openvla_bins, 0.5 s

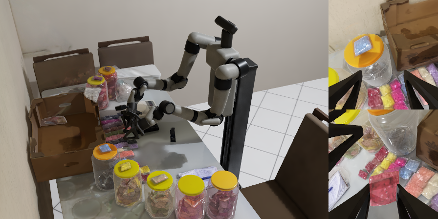R -185 99 1857, -7 96 -25, -82 9 56, 38. L -195 125 1736, -86 50 15, -10 -43 90, 66. Camera 1342, 0 -83 -56

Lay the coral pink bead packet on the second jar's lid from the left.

128 128 128 128 128 128 93 169 111 172 90 159 198 192
